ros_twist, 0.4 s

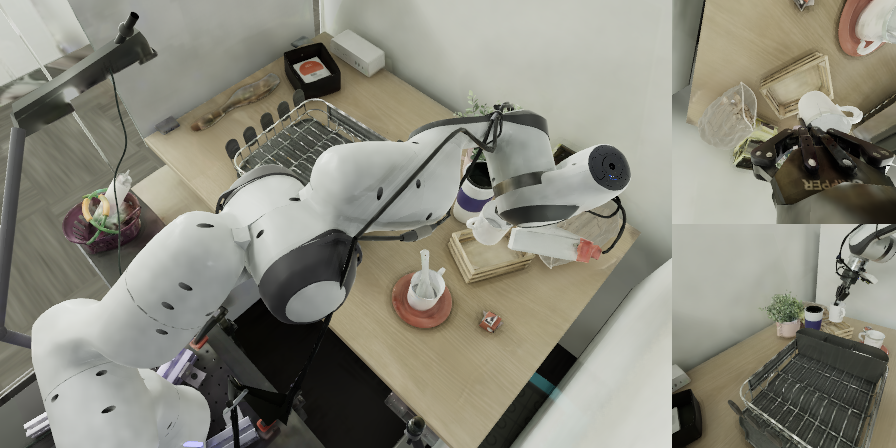R 763 -234 366, 24 24 -94, -57 82 6, 5. Camera 134 -315 1168, 38 37 -85, 70 -72 0

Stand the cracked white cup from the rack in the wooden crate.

twist: {linear: {x: 0.009, y: -0.025, z: -0.013}, angular: {x: -0.02, y: -0.01, z: -0.10}}
gripper: {position: 0.000}
